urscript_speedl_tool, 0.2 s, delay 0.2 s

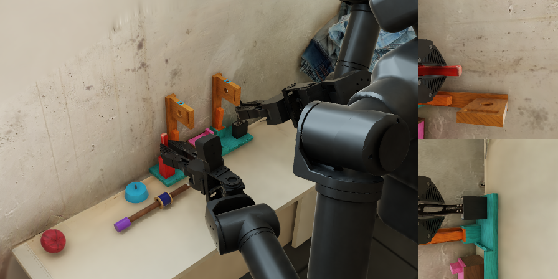R 90 804 1167, -57 49 66, -75 0 -66, 19. L -101 804 1004, -65 15 74, 75 0 66, 14. Camera 904, 0 61 79, 100 0 0

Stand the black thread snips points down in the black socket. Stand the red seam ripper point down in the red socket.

speedl(in_tool([0.000, 0.000, 0.000, 0.00, 0.00, 0.00]), a=5) # right
rq_move(255) # right
speedl(in_tool([0.001, -0.007, 0.001, 0.00, 0.00, 0.00]), a=5) # left
rq_move(255) # left
